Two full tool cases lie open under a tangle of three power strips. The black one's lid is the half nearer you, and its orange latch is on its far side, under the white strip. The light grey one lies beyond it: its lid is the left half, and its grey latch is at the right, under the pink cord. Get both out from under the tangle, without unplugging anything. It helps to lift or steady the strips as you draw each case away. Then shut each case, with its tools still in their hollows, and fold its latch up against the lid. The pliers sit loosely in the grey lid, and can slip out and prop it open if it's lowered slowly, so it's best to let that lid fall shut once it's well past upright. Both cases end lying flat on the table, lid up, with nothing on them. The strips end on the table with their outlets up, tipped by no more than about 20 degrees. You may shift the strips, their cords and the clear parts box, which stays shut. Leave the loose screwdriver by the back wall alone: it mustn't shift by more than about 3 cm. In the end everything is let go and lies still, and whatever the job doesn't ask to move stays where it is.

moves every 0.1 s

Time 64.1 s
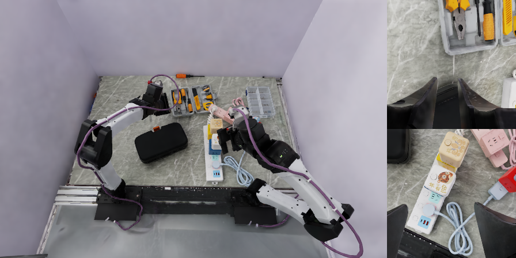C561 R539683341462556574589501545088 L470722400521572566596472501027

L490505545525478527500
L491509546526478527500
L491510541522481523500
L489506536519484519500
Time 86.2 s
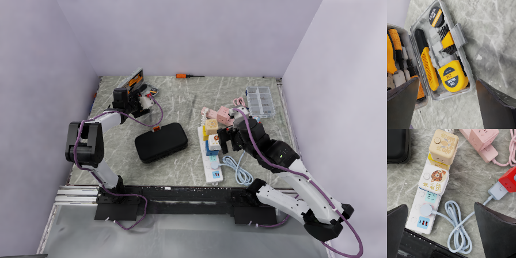C561 R539683341462556574589501545088 L433723416537556574536564432074

hold
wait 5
L486494497498500498480
L472488494495500496480
L473487494495500496485
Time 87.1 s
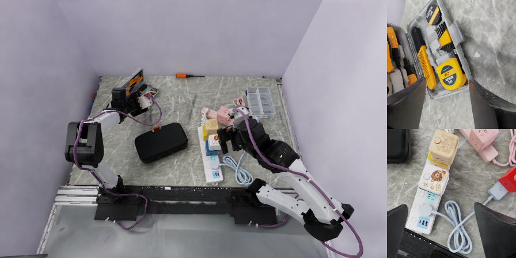C561 R539683341462556574589501545088 L430723415538558572538561431055

L462476497498498496478
L461469498500499497478
L460465500501499497464
L456461504503498497478
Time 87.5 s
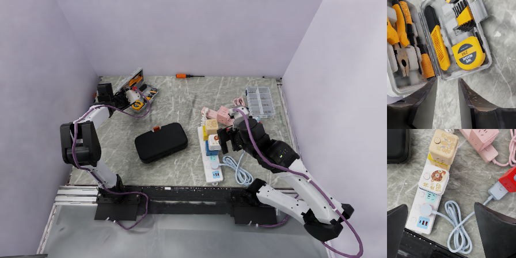C561 R539683341462556574589501545088 L417717417536558573545558432021

L459463504504498498485
L475475500
L475484503501500498493
L471491508500500498493
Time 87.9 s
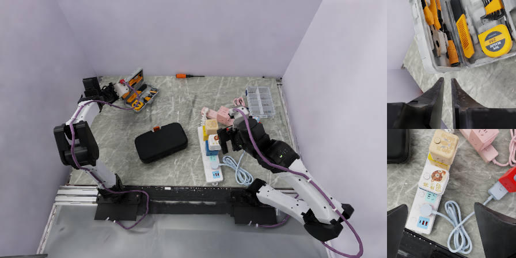C561 R539683341462556574589501545088 L407708420535555576549559436006

L462492514500498498500
L466497512
L467503513499498498496
L470504515500498499500
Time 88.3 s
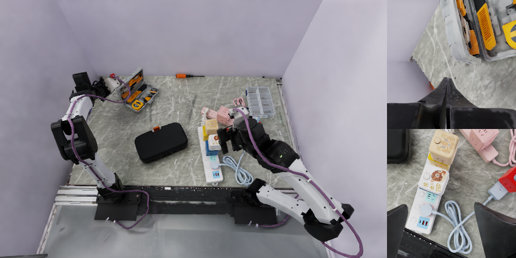C561 R539683341462556574589501545088 L396706425532553578553558438000

L465503522501498499500
L469503518
L478508521501498500500
L490512522501498500500
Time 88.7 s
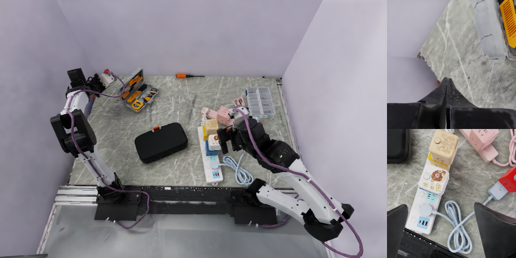C561 R539683341462556574589501545088 L388708433530552580555559441000

L497514524
L499510519
L501507516
L501504513502499501500
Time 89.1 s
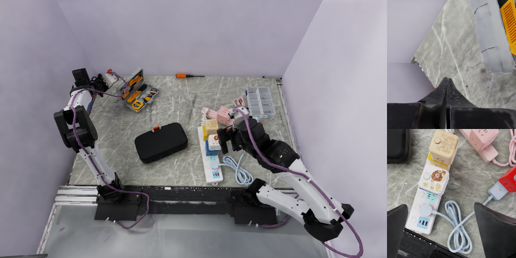C561 R539683341462556574589501545088 L389713437532553579556557439000

L501503513
L501505513
L501506511500499501500
L499505510
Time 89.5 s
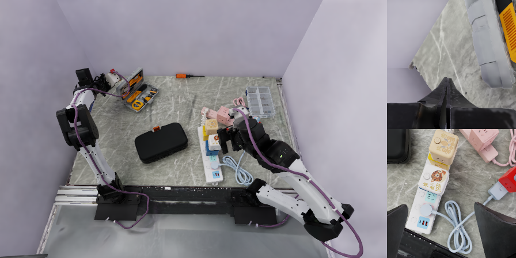C561 R539683341462556574589501545088 L392715440533553579555557439000

L499504510
L499505508
L499505507
L497503506
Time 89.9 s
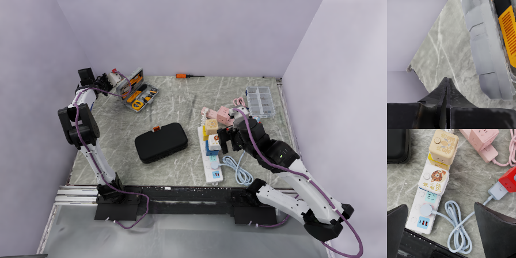C561 R539683341462556574589501545088 L393716441533553578555556438000

L495500505
L494499505
L494498505
L494499504
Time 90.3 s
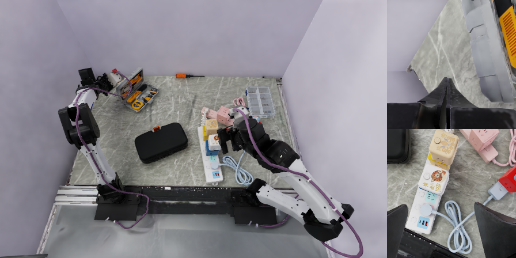C561 R539683341462556574589501545088 L393717442532553578555557439000

L495499504
L497499502
L498500501
hold
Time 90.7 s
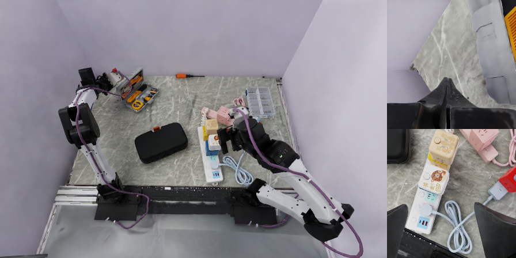C561 R539683341462556574589501545088 L392716442531553579555558440000

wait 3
L511497494501500501500
L522494489502499502500
L534495481502500503500
L544493473502502504500
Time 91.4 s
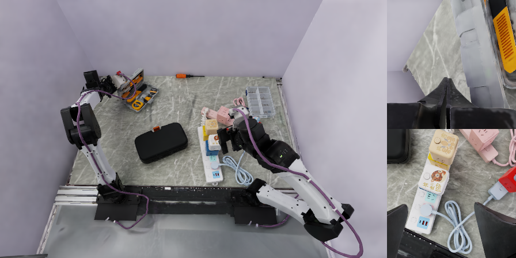C561 R539683341462556574589501545088 L398720440530555578555557439000

L542483473504503505500
L539480475506503505514
L536483475505502505511
L534490475504502504510
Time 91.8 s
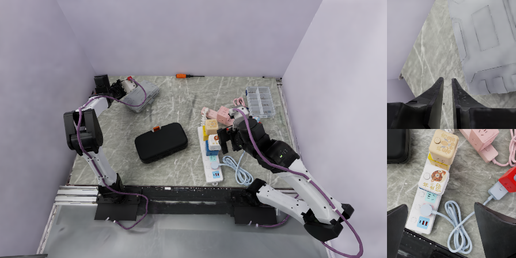C561 R539683341462556574589501545088 L410718433532554578550560438011

L536496474503503504521
L536500473503503504521
L526498478503502504516
L525498479503501504523
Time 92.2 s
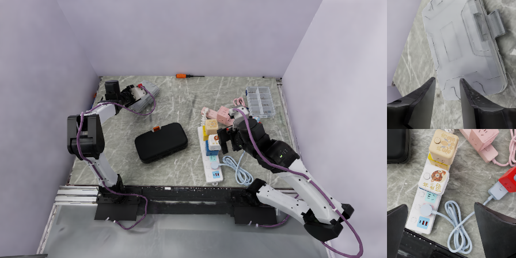C561 R539683341462556574589501545088 L422721426534556576544562435035

L522496481504501504522
L519497481503501503516
L518498482502501502523
L514496485502501502522
